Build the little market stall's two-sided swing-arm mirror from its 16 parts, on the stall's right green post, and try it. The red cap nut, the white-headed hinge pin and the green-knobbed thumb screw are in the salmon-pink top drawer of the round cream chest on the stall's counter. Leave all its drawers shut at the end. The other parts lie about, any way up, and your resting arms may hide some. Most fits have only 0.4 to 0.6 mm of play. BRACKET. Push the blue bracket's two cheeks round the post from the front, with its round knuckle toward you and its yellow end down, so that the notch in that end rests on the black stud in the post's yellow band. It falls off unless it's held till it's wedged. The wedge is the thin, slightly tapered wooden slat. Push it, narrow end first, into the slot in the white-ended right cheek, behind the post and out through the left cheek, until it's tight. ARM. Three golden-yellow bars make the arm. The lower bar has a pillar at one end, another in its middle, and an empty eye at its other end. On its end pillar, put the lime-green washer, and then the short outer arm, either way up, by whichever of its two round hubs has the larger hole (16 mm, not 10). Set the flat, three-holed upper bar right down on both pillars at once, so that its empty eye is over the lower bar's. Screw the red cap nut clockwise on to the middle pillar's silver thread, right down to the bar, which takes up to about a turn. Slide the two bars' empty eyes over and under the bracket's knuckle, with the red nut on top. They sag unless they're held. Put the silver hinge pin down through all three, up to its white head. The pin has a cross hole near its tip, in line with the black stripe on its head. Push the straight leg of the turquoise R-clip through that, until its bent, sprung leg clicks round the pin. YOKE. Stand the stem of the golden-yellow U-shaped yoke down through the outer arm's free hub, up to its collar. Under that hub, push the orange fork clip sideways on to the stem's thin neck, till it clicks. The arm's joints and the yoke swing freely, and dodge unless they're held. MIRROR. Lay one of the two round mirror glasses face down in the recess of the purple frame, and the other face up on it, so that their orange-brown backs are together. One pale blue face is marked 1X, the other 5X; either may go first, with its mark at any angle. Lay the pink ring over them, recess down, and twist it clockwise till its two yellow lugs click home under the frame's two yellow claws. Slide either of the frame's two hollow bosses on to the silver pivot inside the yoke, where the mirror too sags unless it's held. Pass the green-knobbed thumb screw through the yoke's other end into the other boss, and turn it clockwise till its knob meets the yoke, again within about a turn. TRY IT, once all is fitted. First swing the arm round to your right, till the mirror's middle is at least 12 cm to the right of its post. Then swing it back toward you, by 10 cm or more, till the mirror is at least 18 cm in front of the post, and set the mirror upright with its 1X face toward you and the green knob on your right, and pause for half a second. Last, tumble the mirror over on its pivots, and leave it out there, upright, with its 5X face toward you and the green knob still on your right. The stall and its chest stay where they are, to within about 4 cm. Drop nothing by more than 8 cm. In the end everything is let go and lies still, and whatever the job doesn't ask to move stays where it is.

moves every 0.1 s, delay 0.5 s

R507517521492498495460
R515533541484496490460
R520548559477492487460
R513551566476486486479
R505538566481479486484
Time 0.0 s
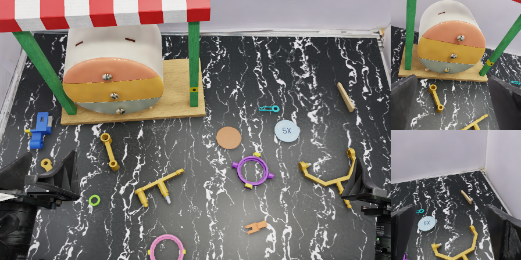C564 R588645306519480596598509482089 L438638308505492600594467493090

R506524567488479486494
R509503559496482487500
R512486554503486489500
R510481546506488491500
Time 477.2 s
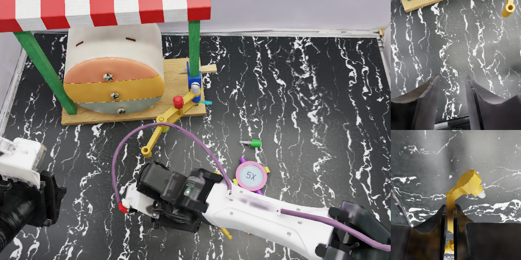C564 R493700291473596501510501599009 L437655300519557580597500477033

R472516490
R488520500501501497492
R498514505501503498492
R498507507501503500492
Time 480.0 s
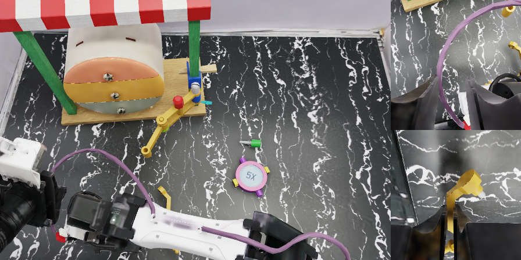C564 R465706282473596499501501600009 L437655300519557580597499477033

R508518498500500496492
R507518497500500496492
R507518497499500497492
R507516497499500497492
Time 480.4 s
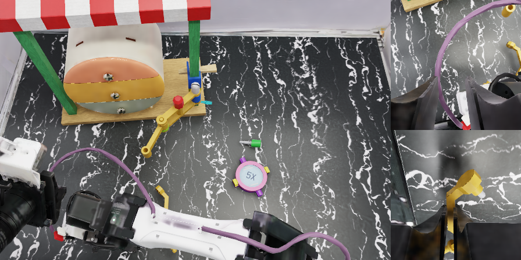C564 R464706283471596500501500600009 L437655300519557580597499477033

R507514496499500497492
R507512496499500497492
R507511497499500497492
R507511497499500497492
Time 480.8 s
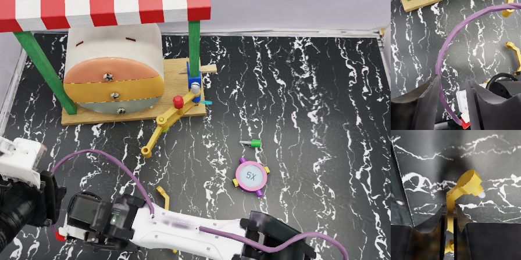C564 R464708283472596501501500600009 L437655300519557580597499477033

R507511496499500497492
R507510497499500497492
R504507497
R501503498
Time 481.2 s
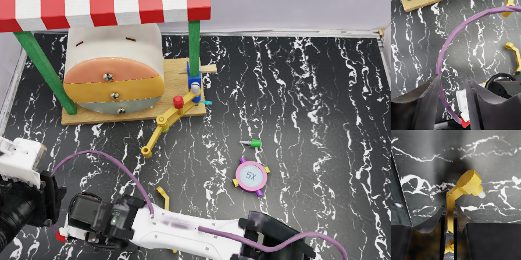C564 R464709283472596501501500600009 L437655300519557580597499477033

hold
hold
hold
R500499500500500500528
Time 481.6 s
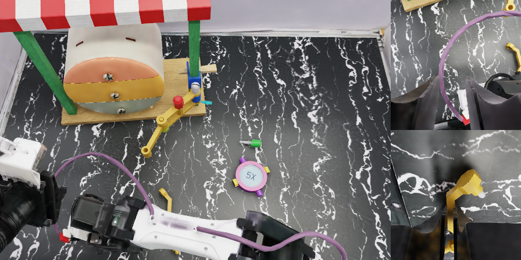C564 R466712283474597500502500600009 L437655300519557580597499477033

R501499500500500500528
R501499500500500500525
hold
R501495500
R501490500
R501482500
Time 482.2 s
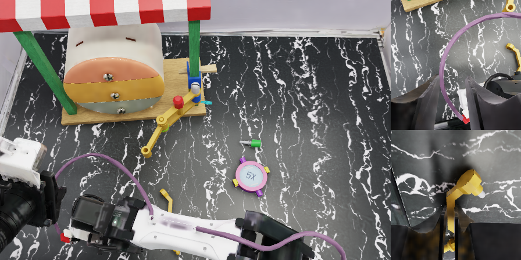C564 R466712283474597500502500600034 L437655300519557580597499477033

R501474500
R501466501
R499459502
R512458504501505504500
R526459506502510506500
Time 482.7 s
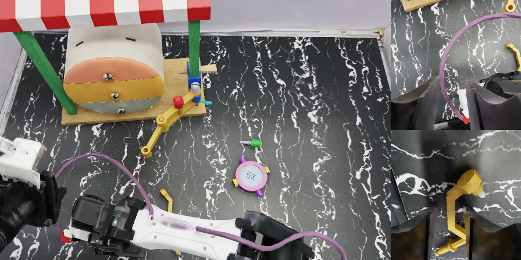C564 R466712283475597500502500600035 L437655300519557580597499477033

R541460508502515508500
R542457513504518512500
R545454517506522517500
R550454519507526519500
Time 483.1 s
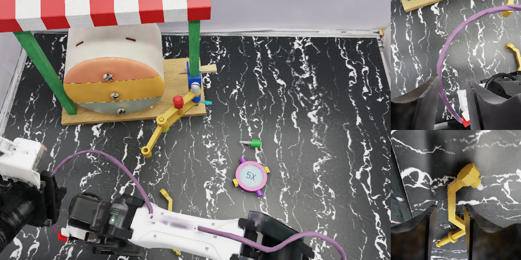C564 R466707283475597500502501600035 L437655300519557580597499477033

R558454519508529520500
R559453521509531520500
R559454521510531520500
R561457521510531519500
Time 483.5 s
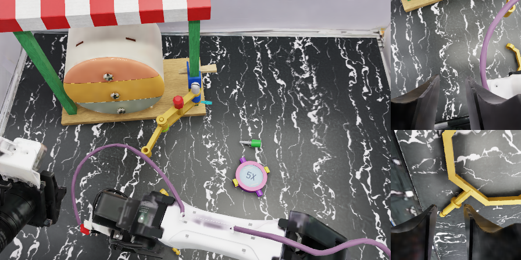C564 R483699283473596504517500599035 L437655300519557580597499477033

R564461520511531517500
R568462520511531515500
R571464519512531512500
R576467517511530510500
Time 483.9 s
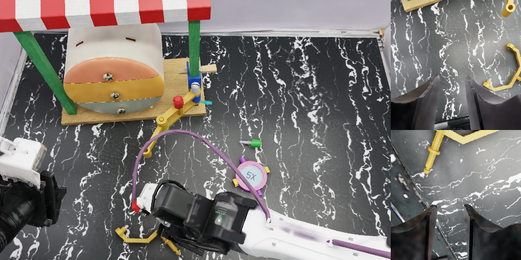C564 R505688286462590520544498590035 L437655300519557580597499477033

R579471515510530507500
R582474513510529505500
R581475512510528503500
R581477510509527502500
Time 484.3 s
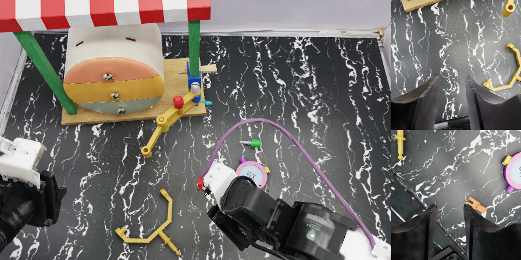C564 R522677290456581540566499575035 L437655300519557580597499477033

R579477509510525501500
R575474507510521502500
R545479502508509501500 L514513496489496491500
R515482499506496500500 L529527493478492483500
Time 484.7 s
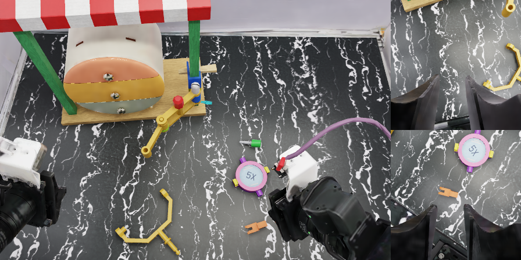C564 R546666294463568563586501550035 L437655300519557580597499477033

R486486497504485499500 L541540490468487477500
R485488498504486499500 L543547486461481475500
R491488499504491498500 L540549483459473478500
R495488500504494498500 L541546482459470482500
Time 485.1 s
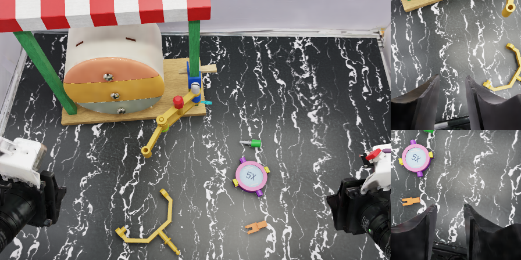C564 R579659297496559580600502504035 L437655300519558580598498478033

R497489500504496498500 L544546481460467487500
R498493500502498499500 L545547482460464493500
R499498500 L546548483463461500500
L547546486467459505500
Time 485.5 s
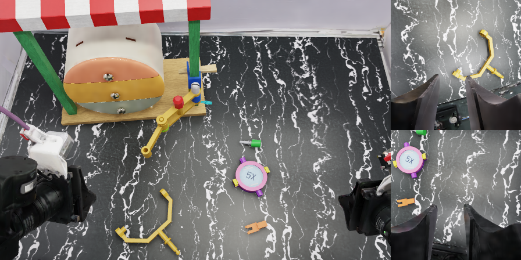C564 R576658297487559580599502515035 L452668298530577557595471489033

L548545488472457511500
L550542490476456515500
L536521498486466511500
L522504505496476505500
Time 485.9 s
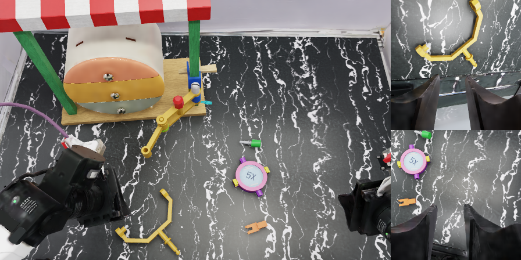C564 R575656297485557581598500519035 L467684292524594525591469527033

L506490507501485500500
L501486505502492500500
L500486504502496500500
L499486504502497500500
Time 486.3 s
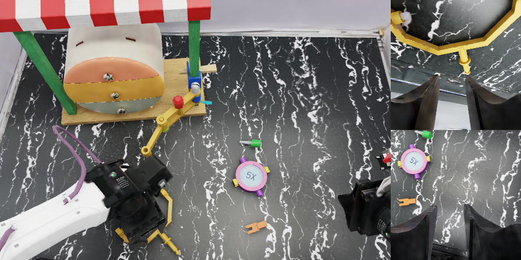C564 R575656297484557581598500519035 L482702286502600498579499561033

L497489502
L494493499
L493498498
L495501499
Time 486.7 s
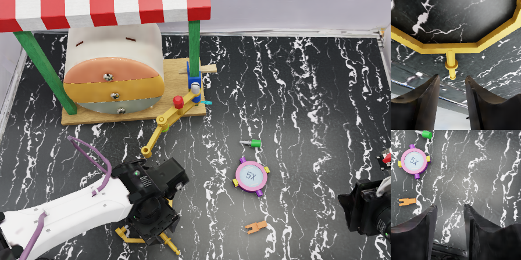C564 R575656297484557581598500519035 L484703287502600498572500569033

L497501500
hold
hold
hold
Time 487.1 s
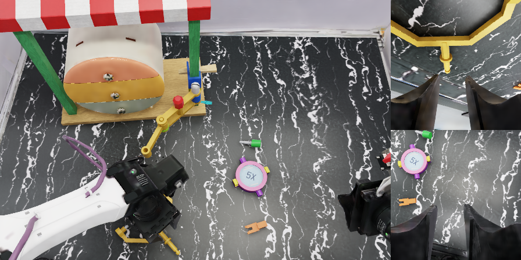C564 R575656297484557581598500519035 L484699288503600500571498570033

hold
L500508500500501501500
L498516499501500502500
L498519499
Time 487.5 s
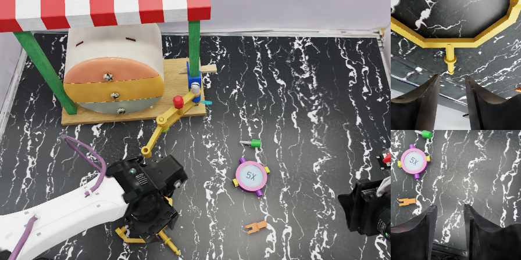C564 R575656297485557581598500519035 L483699288502600499571499571033

L497522497
L496524495499500503500
L497523494499500503500
L497523494
L497522494
L497520494
L497519495
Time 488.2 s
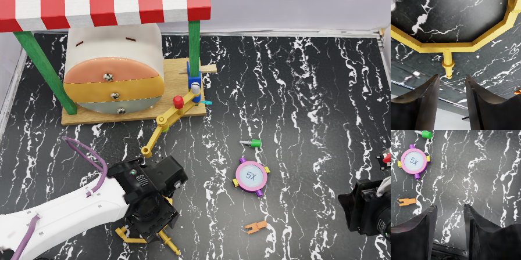C564 R575656297485557581598500519035 L483701288502600501571498571033

L497520495
L496521494
L496521494
L496518494
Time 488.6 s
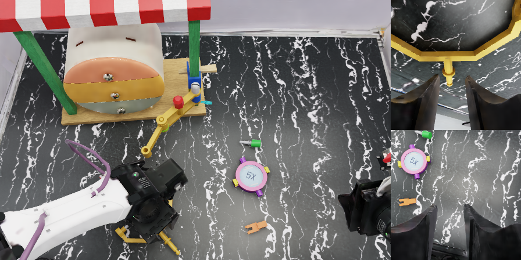C564 R575656297485557581598500519035 L483705289501600502570498571033

L497515494
L496513494
L496512493498501502500
L495512493498501503500
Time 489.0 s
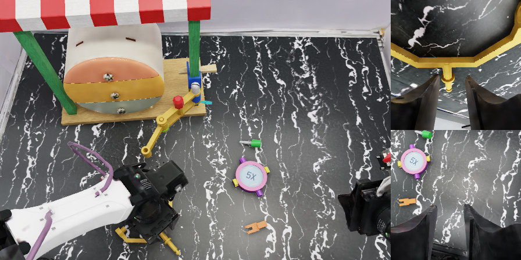C564 R575656297485557581598500519035 L483708289501600502570498571033

L495512492498501503500
L495510493498500502500
L498506495
L500502498
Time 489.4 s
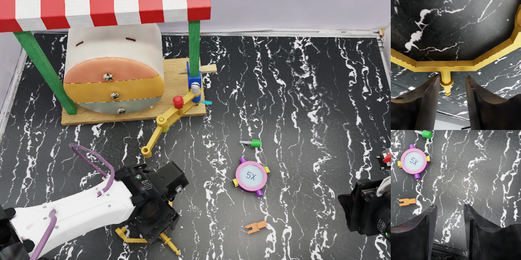C564 R575656297485557581598500519035 L484709289501600502570497571033

hold
hold
hold
hold
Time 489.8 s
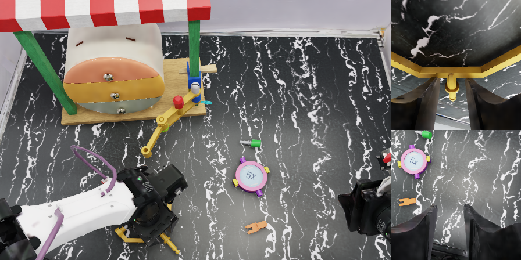C564 R575656297485557581598500519035 L482712287499600500570501571033

L500500499500500500468
L500500499500500500467
L500499499500500500479
L500499500500501500491
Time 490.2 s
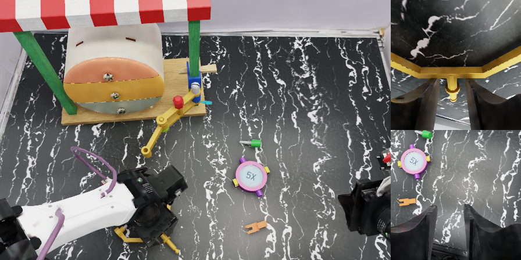C564 R575656297485557581598500519035 L482712287499600501570500571033

L499499500500501500491
L499499500500501500491
hold
hold
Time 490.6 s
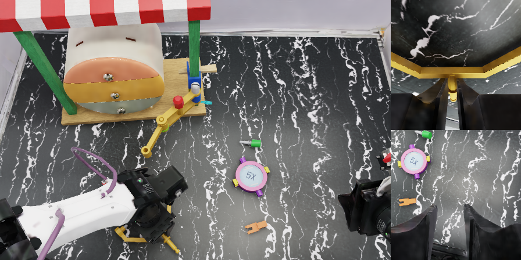C564 R575656297485557581598500519035 L482712287499600501570500571011

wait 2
R485517509499487499540 L500491500
R470535518498475499540 L500482500
R457552527498464498540 L500474500
R451558532500459498516 L501466501
R450552535505457501511 L505461504
R449545538511456503500 L504461503
R448542539514456507500 L502462502
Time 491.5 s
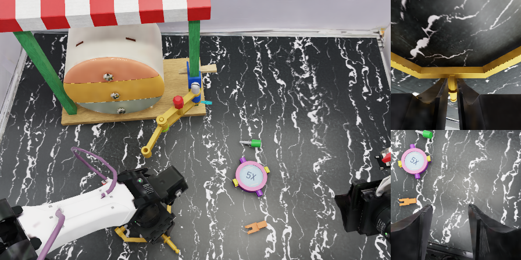C564 R572658298480558579597500525074 L482712287499600500570501571011

R446541539516455509500 L501463501
R446538537518457512500 L501471501
R447535536520458514500 L501480501
R461516525520469512500 L500487501
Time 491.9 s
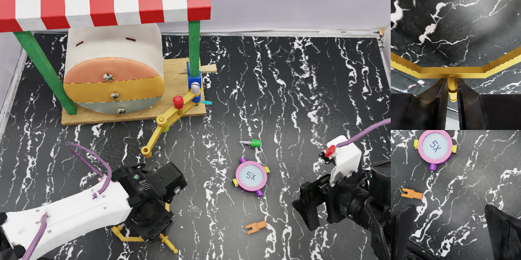C564 R560680306454566559582505558089 L482703287499600500570501571011

R474498516519479510500 L501490502
R485483509516487508500 L503490503
R490484504512491506500 L504490504
R493489499508494504500 L504490504
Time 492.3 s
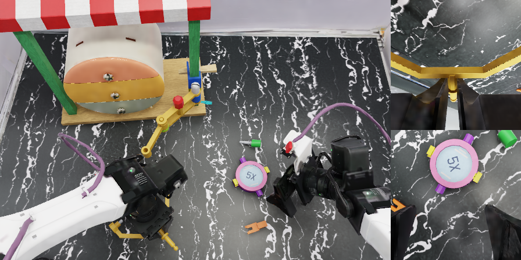C564 R547700317431562537554511583089 L482697287498600500570501571011

R494491498506495504500 L504493504
R496493498504496503500 L502497502
R497497496502497502500
R500502495
